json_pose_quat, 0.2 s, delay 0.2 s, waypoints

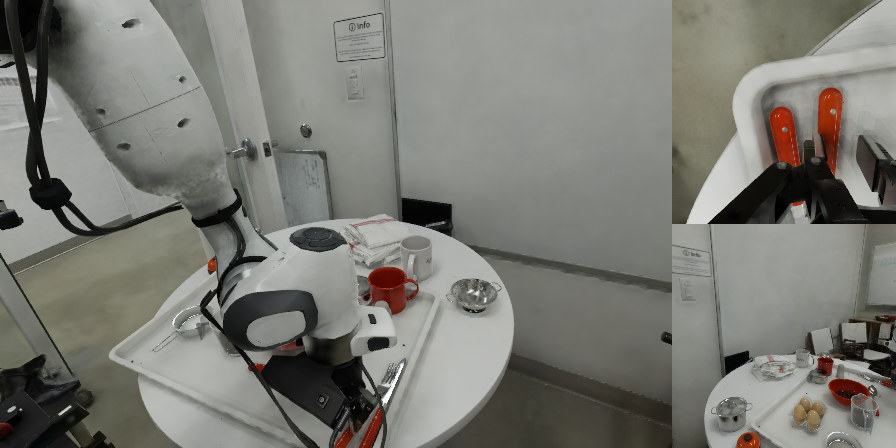R 445 -253 34, -1 0 -100, 10 100 0, 26. Camera 133 -518 585, 73 53 -43, 53 -84 -13
{"arm": {"position": [0.445, -0.253, 0.034], "rotation": [0.006, -0.048, -0.999, -0.002], "gripper": 0.026}}

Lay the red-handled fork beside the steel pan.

{"arm": {"position": [0.449, -0.255, 0.025], "rotation": [0.001, -0.046, -0.999, -0.001], "gripper": 0.027}}
